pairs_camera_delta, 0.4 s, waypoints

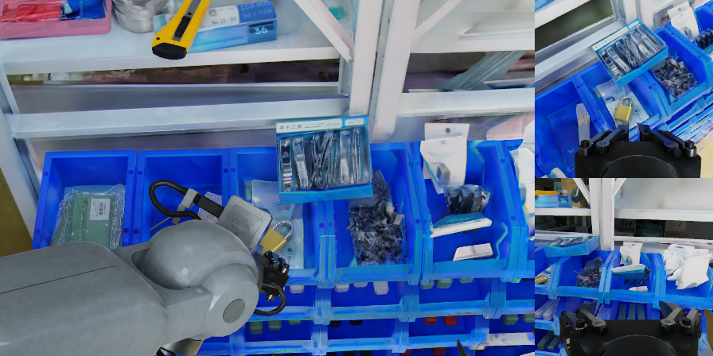R 264 184 955, -16 -61 77, 98 -16 7, 89. L -3 87 967, 19 -3 98, 87 47 -16, 14. Camera 968, 0 -58 -81

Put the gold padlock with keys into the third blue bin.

L: position x=-2 y=+7 z=-18 rotation rx=+0.5 ry=-0.1 rz=-4.1 grip=+1
